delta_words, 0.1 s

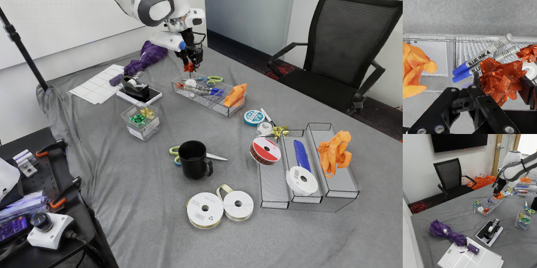R -72 456 875, 12 98 15, -75 -1 66, 49. Camera 625, -5 68 73, 100 7 0

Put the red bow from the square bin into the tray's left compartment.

R right 42 down 9 away 44 tipaway 1 cw 2 tipright 1 close 39
